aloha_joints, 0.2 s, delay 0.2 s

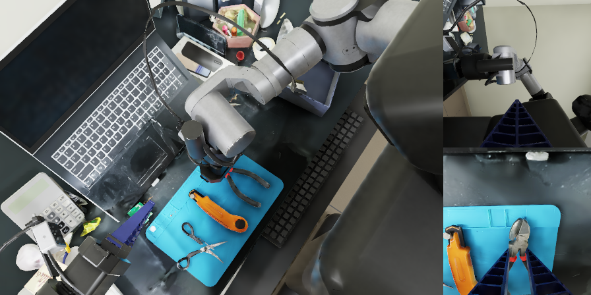R joints -66 -22 72 -84 -61 82 -14, 301 -9 24, 1 0 -100, 0 -100 0, 26. L joints -12 54 5 -89 143 89 87, 310 184 347, 5 -100 0, -3 0 100, 0. Camera 149 219 955, 20 -27 -94, -81 -59 0
[-0.210, 0.943, 0.087, -1.546, 2.494, 1.552, 1.526, 0.00, -1.148, -0.388, 1.250, -1.470, -1.068, 1.432, -0.248, 0.25]

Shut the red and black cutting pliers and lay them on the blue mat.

[-0.210, 0.943, 0.087, -1.546, 2.494, 1.552, 1.526, 0.00, -1.144, -0.374, 1.258, -1.445, -1.062, 1.419, -0.264, 0.00]
